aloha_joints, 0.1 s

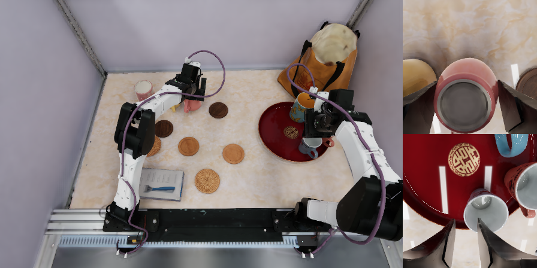R joints -12 75 58 -42 -6 -11, 294 -353 130, 50 1 -86, 1 -100 -1, 30. L joints -25 130 105 -20 -12 -9, 542 93 67, 70 -10 -71, -16 -99 -3, 78. Camera -107 17 855, 49 4 -87, 1 -100 -4
[-0.429, 2.272, 1.826, -0.347, -0.205, -0.166, 0.89, -0.205, 1.306, 1.005, -0.733, -0.111, -0.185, 0.34]

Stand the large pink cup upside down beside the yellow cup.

[-0.427, 2.285, 1.825, -0.304, -0.200, -0.206, 0.42, -0.205, 1.307, 1.005, -0.734, -0.111, -0.185, 0.34]
